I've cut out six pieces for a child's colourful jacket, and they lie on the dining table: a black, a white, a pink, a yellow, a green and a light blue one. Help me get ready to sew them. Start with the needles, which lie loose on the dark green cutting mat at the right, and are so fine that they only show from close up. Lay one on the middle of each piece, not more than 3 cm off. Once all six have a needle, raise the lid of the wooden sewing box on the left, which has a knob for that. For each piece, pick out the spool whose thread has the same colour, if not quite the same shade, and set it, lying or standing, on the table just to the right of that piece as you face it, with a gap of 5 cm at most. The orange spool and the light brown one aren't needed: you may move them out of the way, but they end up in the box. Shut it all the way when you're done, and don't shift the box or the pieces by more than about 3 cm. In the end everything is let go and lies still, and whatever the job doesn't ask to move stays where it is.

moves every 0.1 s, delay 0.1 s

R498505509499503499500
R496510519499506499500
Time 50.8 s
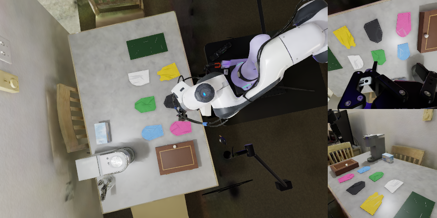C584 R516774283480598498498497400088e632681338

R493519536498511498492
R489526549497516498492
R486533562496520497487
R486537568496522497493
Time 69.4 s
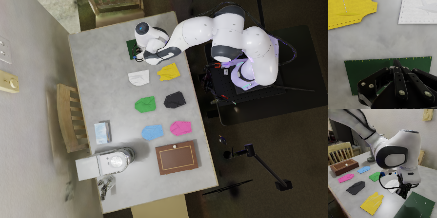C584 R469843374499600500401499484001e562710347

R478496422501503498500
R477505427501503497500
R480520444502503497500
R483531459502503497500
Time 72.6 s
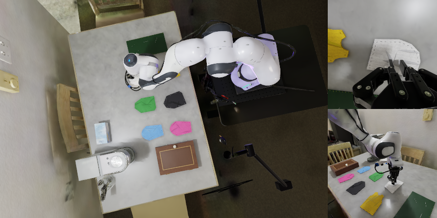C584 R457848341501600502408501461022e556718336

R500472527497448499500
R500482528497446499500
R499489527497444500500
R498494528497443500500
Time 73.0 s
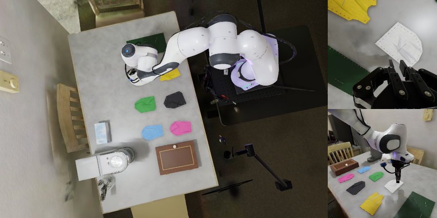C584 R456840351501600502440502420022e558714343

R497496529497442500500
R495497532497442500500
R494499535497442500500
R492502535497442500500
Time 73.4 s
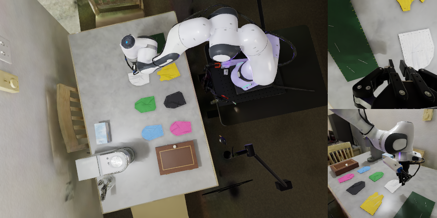C584 R456838361501600502493502400022e559714351

R491506534497442500500
R489509530497442501500
R489512527496442501500
R489514524496448501500
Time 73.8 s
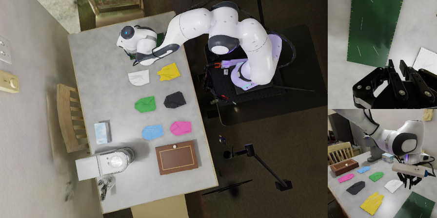C584 R456838373502600503548501412022e559716359

R488516523496454501500
R488525523497469501500
R488533523497482501500
R488536516497490502500
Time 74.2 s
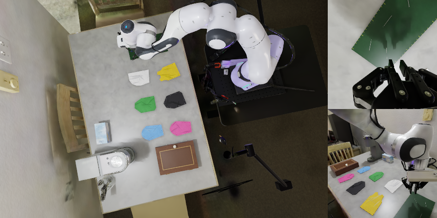C584 R455842381502600502579500438022e558720365

R488536509497494502500
R488525503497496503500
R487515500498496504500
R487507499498497504500
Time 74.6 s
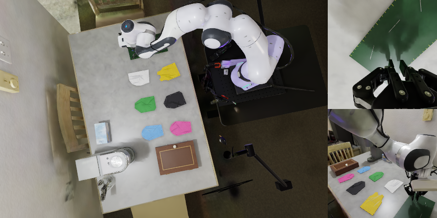C584 R456851385504600501581497442022e556726368

R487503499498497504500
R488503498498497504500
R489504498498497504500
R491505498498498503500
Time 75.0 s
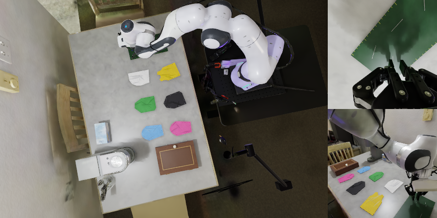C584 R454851385503600501582498443022e555727368

R494505498498499502500
R497503499
hold
hold
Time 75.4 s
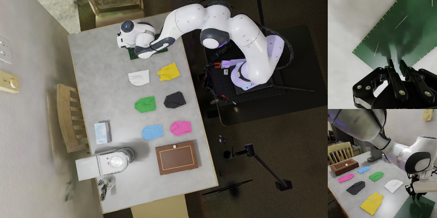C584 R452852384501600500583499444022e555729368

hold
R501498499
R501499499
R502499499
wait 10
R504502501501497500500
R506505501501494500500
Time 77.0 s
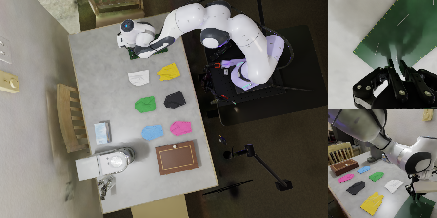C584 R452852384501600499583499444022e555729369

R506509501501494500500
R504511502501496501500
R501509504
R500507505
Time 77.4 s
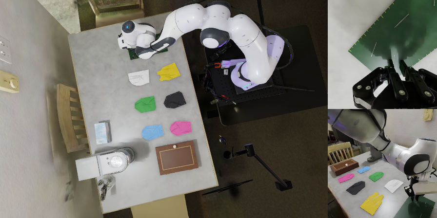C584 R454854383501600499585498448022e555729369

R499505505501499501478
R499505505501499501478
R499505505501499501481
R499505504501499501490
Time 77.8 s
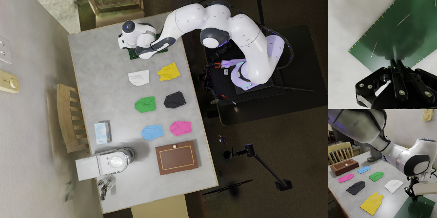C584 R454854384501600499585498448005e555729369

R499505503
R499505503
R500505502
R500505502
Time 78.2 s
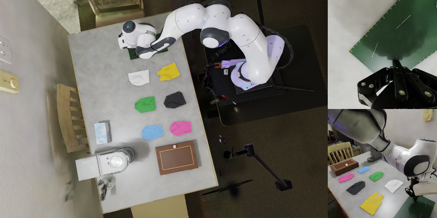C584 R453854384500600499586499449001e555728369

R500505502
R500505502
R500505502
R500505502
R500505502
R500505502
R500505502
R500505502
R500505502
R501505501
R501505501
R503494499
R505484496
R512468486
R519452476
R533450457
R546455442
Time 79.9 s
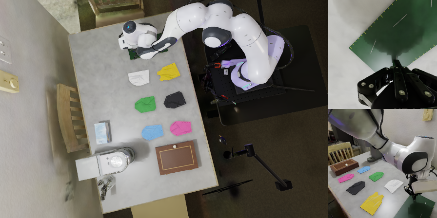C584 R455848380500600500587500451001e558722367

R558468431
R565478427501503499499
R567485427501504499500
R566486429501504499500
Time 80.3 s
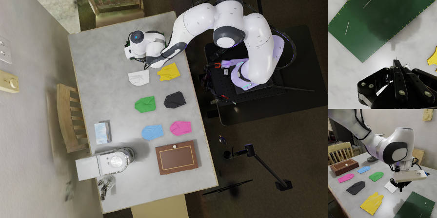C584 R467843362500600499587499451001e564711362

R564486431501504499499
R562485433502504500499
R561484433502504500499
R560484433502503501500
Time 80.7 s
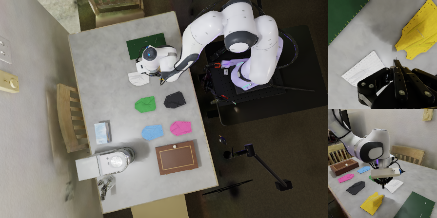C584 R484844341501600498587498451001e571701354

R559485433502503501500
R558486435502504501499
R556492437502504501499
R553498438502504501499
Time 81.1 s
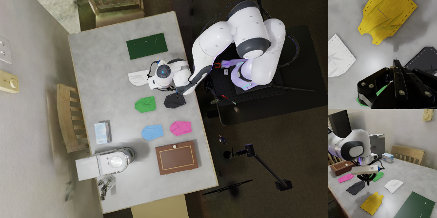C584 R503844317502600499587498451001e577695344

R543510451501504501499
R532520463502503501500
R518522480502503501499
R506523491501503501500
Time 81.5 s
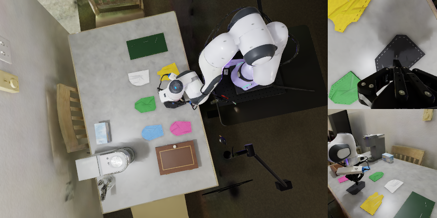C584 R515848304502600499587498451001e579694339

R498516497501504501499
R494509499501504501500
R493502499501503501499
R492498498501503501500
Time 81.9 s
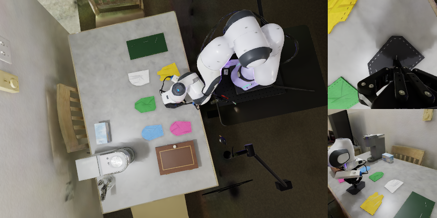C584 R518853303502600499587498450001e576696338

R491497497501502501500
R493497498
R495498499
hold
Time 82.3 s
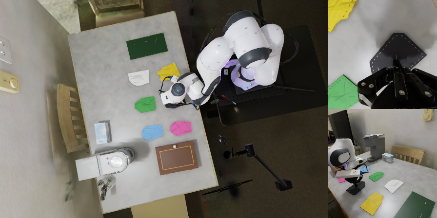C584 R516852302500600499586499449001e575696337

hold
R502501502
R502501502
hold
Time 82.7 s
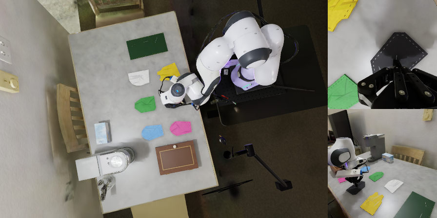C584 R516852302500600499586499449001e575696337

hold
hold
hold
R500500499500500500521
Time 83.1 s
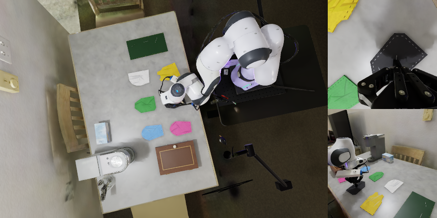C584 R516853302501600500586499449001e575696337

R500500499500500500522
R499489503500500500519
R498479507500499500510
R494465521500498500500
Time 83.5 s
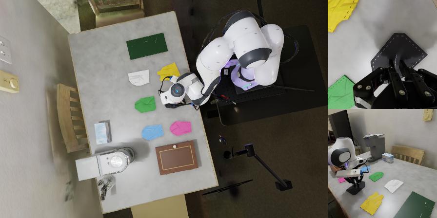C584 R515852303501600500586499449022e577695338

R491453535500497501500
R486456558500495501500
R484464574500494501500
R485478583500494500500
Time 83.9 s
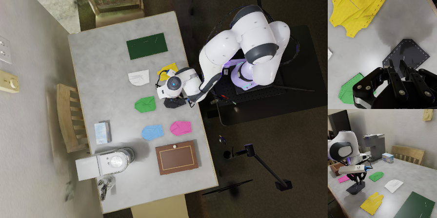C584 R510843312501600501587500450022e581692341

R485488585499494500500
R484494583498493500500
R481496581498493500500
R478498580498493500500
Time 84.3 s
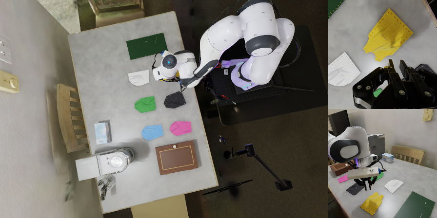C584 R504839342500600502589501455022e584691349

R475500578498494499500
R474502578497494499500
R472503578497494500500
R472504578497494500500
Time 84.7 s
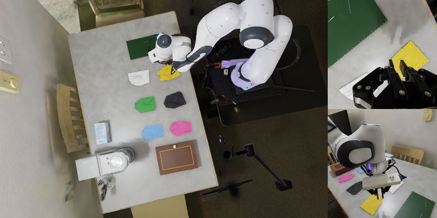C584 R498838364501600503591501459022e583693356

R471505578497493500500
R471510577496493500500
R470516577496492500500
R474528564496494500500
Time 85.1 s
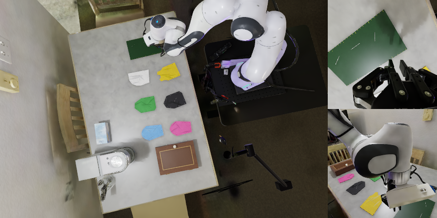C584 R491838389501600503593500463022e579699366

R477539551497496501500
R482541530497497501500
R486538516498497501500
R488524507498497502500
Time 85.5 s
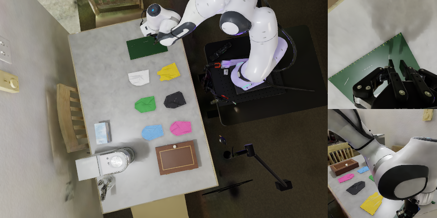C584 R487847404502600501594498465022e573708374

R490512504499497503500
R491503503499497503500
R493499503500497503500
R494499502500498503500
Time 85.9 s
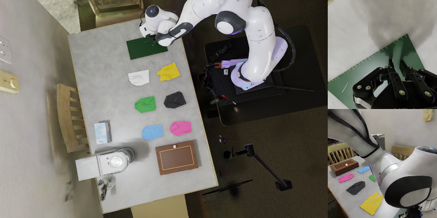C584 R485852405503600500594498465022e570712377

R495500501499498503500
R497500501
hold
hold
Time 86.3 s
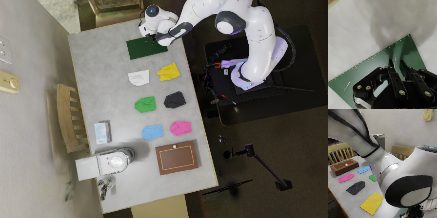C584 R484852406501600501594499467022e570712377

hold
R501501498
R500500497
R500500497
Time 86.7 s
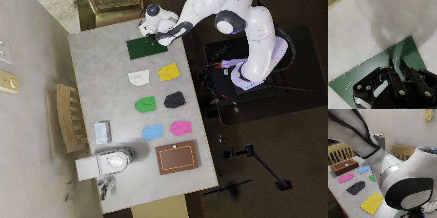C584 R484852406500600500595500467022e570712377

R500499497
R501499497
R501500498
hold
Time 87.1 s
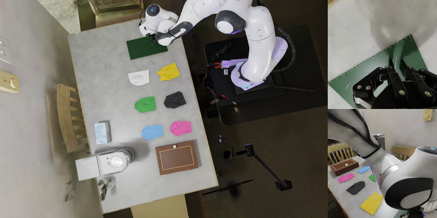C584 R484852406500600499594500467022e570712377

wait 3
R502502501
R503505502
R503509502
R502513502
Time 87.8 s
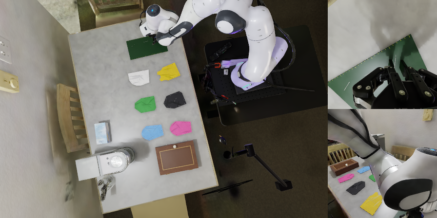C584 R484853405500600499594500467022e570712378

R500511502
R499508502
R499506502501499499478
R499506502501499499478
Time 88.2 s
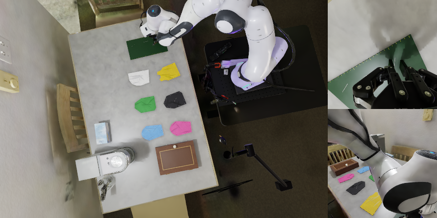C584 R485854405500600499594500467019e570713378

R500506502501499499481
R500506502501499499490
R500506502
R500506502
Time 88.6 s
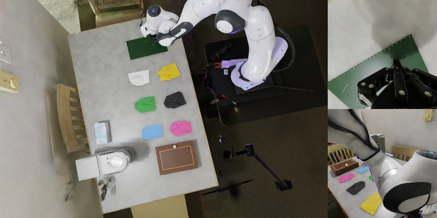C584 R485854405499600499594500467001e570713378

R500506502
R500506502
R500506502
R500506502
R500506502
R500506502
R500506502
R500506502
R500506502
R500506502
R500506502
R500506502
R500506502
R499496499
R499486496
R497469486
R496453475
R495449454
R496452435
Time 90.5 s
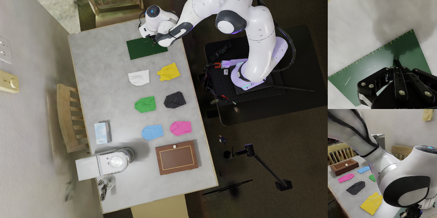C584 R482850402499600499595501469001e571711376

R498465420501502498499
R500477413501503497499
R501485414501504497499
R500488417501504498499
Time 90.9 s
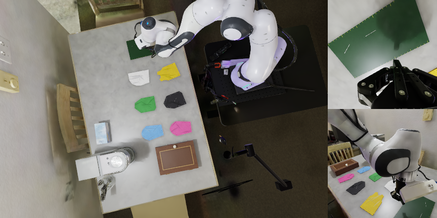C584 R478843379499600499596501470001e571706367

R499488420502504498499
R497488422502503499499
R496488423502503499499
R495488424503503499499
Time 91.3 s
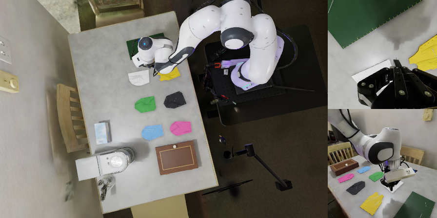C584 R475843352500600497595499470001e568705358

R494488425503503499499
R491489425503503499499
R489491425503503499499
R487494425503503499499
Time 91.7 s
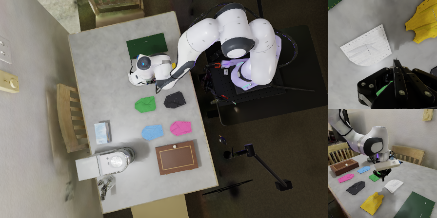C584 R474841327500600497595500470001e566705349

R485503426503503499499
R484510427503503499499
R486522442502503499499
R487532457502503499499
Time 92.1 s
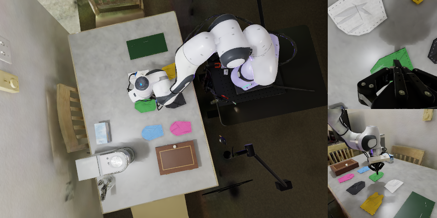C584 R471842303500600498595500470001e562709340

R489532478503503499499
R488528493503503500499
R488516500503503501499
R489505502503503501499
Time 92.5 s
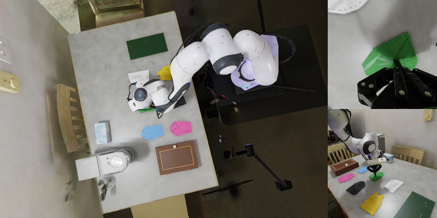C584 R471853294502600498595497470001e556717336

R490498502503503502499
R492495501503502502499
R494495501503502501499
R494496501503502501499
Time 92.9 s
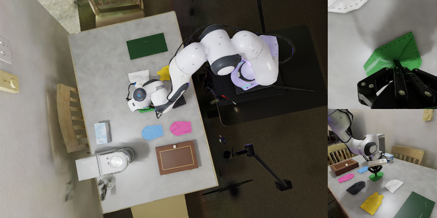C584 R470854294501600498595498469001e555719336

R496496501503502501499
R498497502
R500498502
R502499502
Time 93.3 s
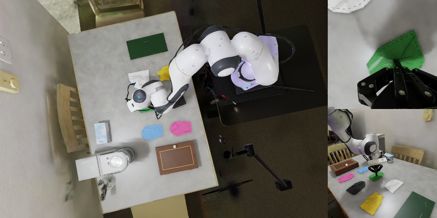C584 R468853294500600500595500467001e555719335

R502499502
R502499502
hold
hold
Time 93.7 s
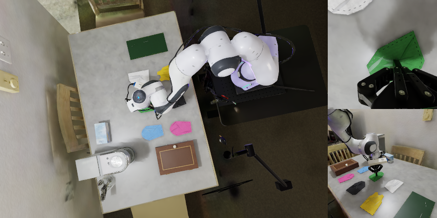C584 R468853295500600500594500467001e555719335

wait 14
R501500500499500500521
R501499500499500500521
R499489503499501500519
R498479507499503500510
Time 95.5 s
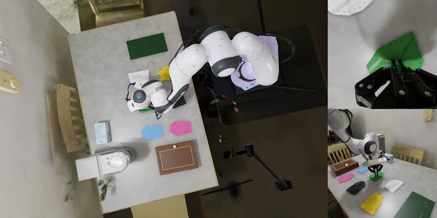C584 R468853295500600501594500467016e556718335

R496466520499506500500
R495457530499508499500
R493462549499512499500
R491471564498514499500
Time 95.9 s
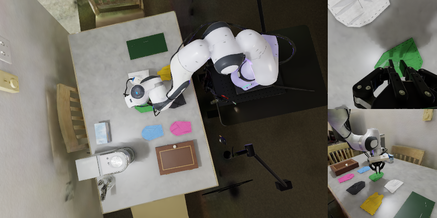C584 R466844302500600502593501462022e558714337

R490486574498514499500
R488496579498514499500
R487502579498513499500
R485503576497512499500
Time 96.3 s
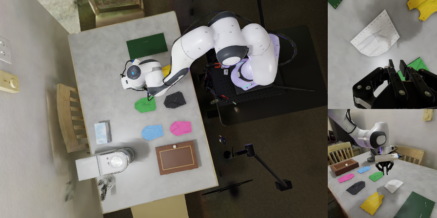C584 R462838326500600502586501448022e561710345

R482502574497511500500
R478502574497511500500
R476504574497511500500
R473507574497512500500
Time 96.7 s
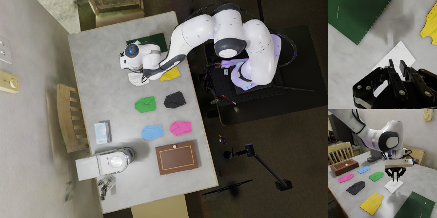C584 R460837351500600502578501437022e562711353

R472510575497512500500
R470512575497512500500
R469518574497512501500
R469523574497513501500
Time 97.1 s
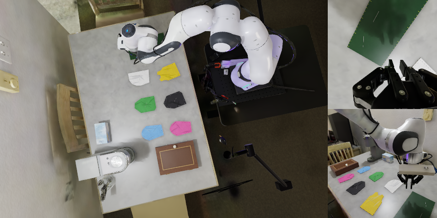C584 R456836376501600503569501427022e560715361

R471535560497509501500
R474545547497504501500
R477547527497501501500
R480544513497500501500
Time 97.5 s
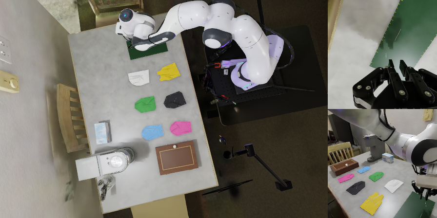C584 R452842396501600502561501421022e557725368

R482532503
R484520500
R485511499
R487507498
